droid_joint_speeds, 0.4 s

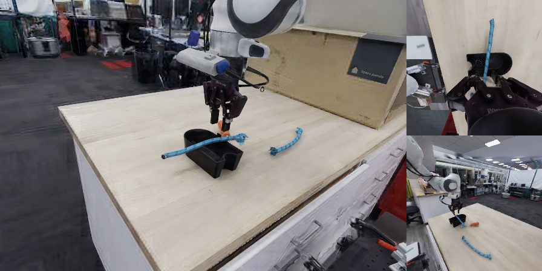R joints -10 7 29 -124 -4 128 111, 521 169 129, -2 0 -100, 100 -3 -2, 42. Camera 103 558 390, 69 -56 -47, -59 -80 9

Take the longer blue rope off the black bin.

[0.00, 0.01, 0.00, -0.01, 0.00, 0.04, 0.04, 0.52]
